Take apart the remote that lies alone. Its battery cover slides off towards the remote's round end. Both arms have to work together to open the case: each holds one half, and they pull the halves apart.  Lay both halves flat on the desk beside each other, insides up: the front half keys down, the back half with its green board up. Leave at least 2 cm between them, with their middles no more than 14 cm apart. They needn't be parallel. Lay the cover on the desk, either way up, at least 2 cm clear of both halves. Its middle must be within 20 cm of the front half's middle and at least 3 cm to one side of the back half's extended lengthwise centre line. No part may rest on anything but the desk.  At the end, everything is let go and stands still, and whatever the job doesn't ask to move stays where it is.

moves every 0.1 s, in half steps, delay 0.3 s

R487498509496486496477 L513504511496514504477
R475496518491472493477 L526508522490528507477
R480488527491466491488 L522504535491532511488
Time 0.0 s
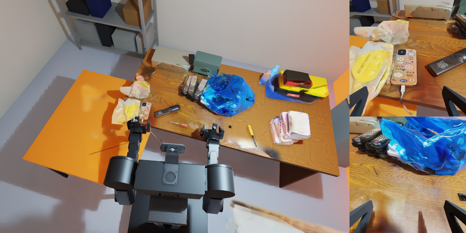C560 R561797407509535593600500490099e563795287 L443795417506534594600500493099e423795299

R486486529493466490500 L524508534491532511500
R480490527491466491500 L530518530487534509500
R478498526489468489500 L528520530487532509500
R480494527491468489500 L524516534489530509500
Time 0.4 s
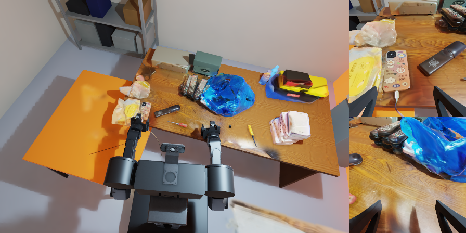C560 R555795411489541591599496514075e571793292 L448794421524540588596504471075e416793306

R480494525489468491500 L526518532489532509500
R484496527489468491500 L524522532487532511500
R482494527491468491500 L520526531487532511500
R484498527489468489500 L522528533487532509500
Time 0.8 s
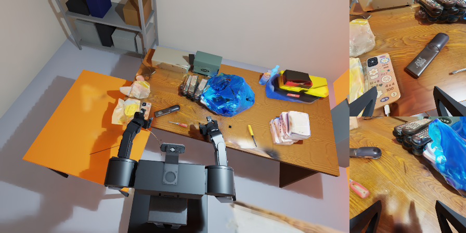C560 R548794415470549582592492539075e582789303 L456796427543549576585507448075e408788319

R482498525489468491500 L522534531485530509500
R484498529489468491500 L520536533485530509500
R484498527489468491500 L520536531485530509500
R499502520493484492500 L506528522490514507500
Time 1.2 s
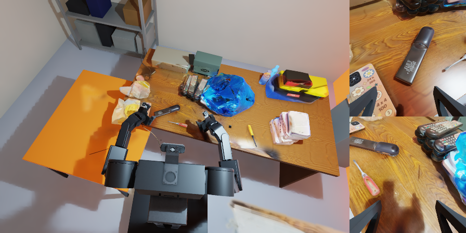C560 R542793419453556568578490562075e589783315 L462799432556557560569507428075e404782334

R499502518494488494500 L505526518490512505500
R491508511489482493500 L513528511490520507500
R491500519491482493500 L512524523490518507500
R501490518498490498500 L505510518494508502500
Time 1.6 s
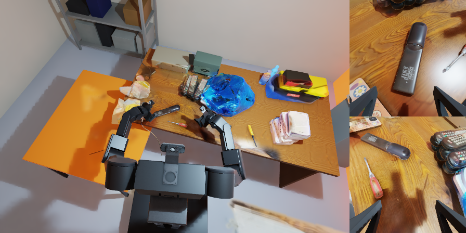C560 R538792422444561556565490575075e593777327 L466803436562564546556506417075e404775347

R505502512496494496500 L507518508492506503500
R502506506494492496500 L510522501492510503500
R499500510496490496500 L513518509492512503500
R501494514498490496500 L515508515496510500500
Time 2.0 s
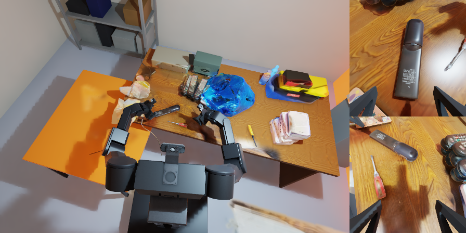C560 R536791425441565548556490582075e593773334 L467804439563568537547504412075e405770354

R499498512496490496500 L517514513494510502500
R499500510494492498500 L516520505492510503500
R501500508 L510514503494506502500
R502500506 L506510500
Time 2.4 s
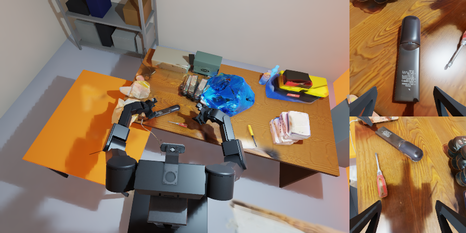C560 R534791426439568541548491587075e593770338 L469806441565570530540502408075e406767359

L506508498
L506508498
L506506498
L506506498
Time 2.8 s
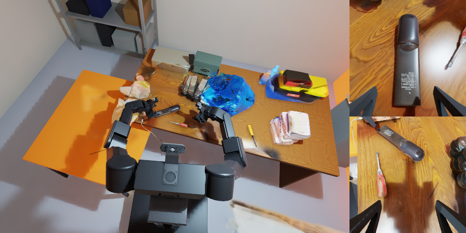C560 R534791427438568539547492588075e593769340 L469807442565571528538501407075e407765362

L506504500
L504504500
hold
hold
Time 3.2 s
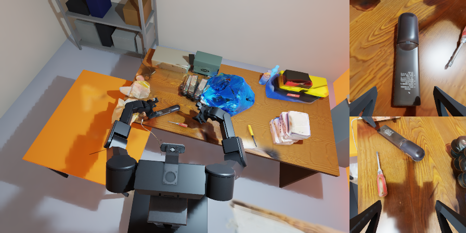C560 R534791427438568539547492588075e593769340 L470807442565571527538501407075e407765362

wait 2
L516516505500500500495
L529530510502500500495
L536532505498502498500
L524524502
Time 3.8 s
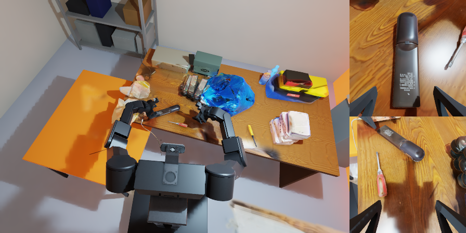C560 R534791427438568539547492588075e593769340 L470809442565571527537502407073e409765363

L511518507
L509516507
L512518503
L514514501
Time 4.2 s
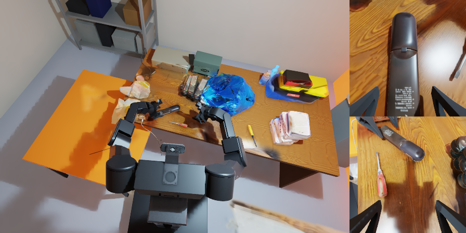C560 R534791427438568539547492588075e593769340 L476813444566571526536501407070e413764365

L510512501
L508510503
L508510505
L508510503
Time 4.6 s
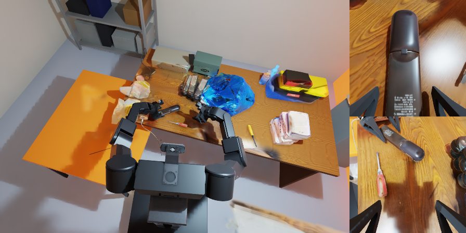C560 R534791427438568539547492588075e593769340 L478816444566571526536501407070e415764367

L506506502
hold
hold
hold
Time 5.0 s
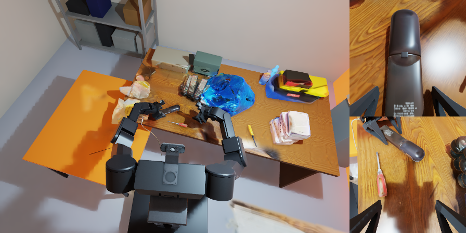C560 R534791427438568539547492588075e593769340 L480818445566571526536500407070e417763368

hold
L500500500500502500460
L500500500500502500460
L498500502500500500460
L502500500500500500460
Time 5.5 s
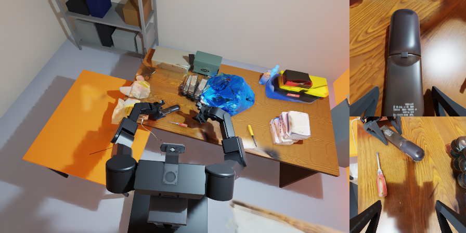C560 R534791427438568539547492588075e593769340 L480818445566571526536501407055e417763368

L502500500500500500460
L502500498500500498460
R482508507498488496494 L510480493500510498490
R467516512494478494494 L515460489500518500490
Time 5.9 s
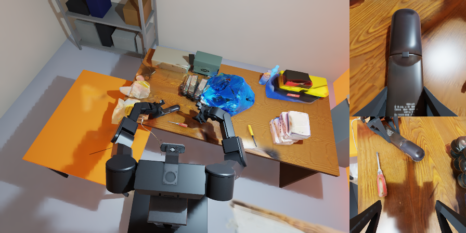C560 R534791427438568539547492588075e593768341 L480818445565571526536501407044e417763369

R460520525492476495500 L524458494504524500490
R449524522492474495500 L530464494506530498490
R451540519489476493500 L531486488502534500490
R455544519490476495500 L529504482498536502490
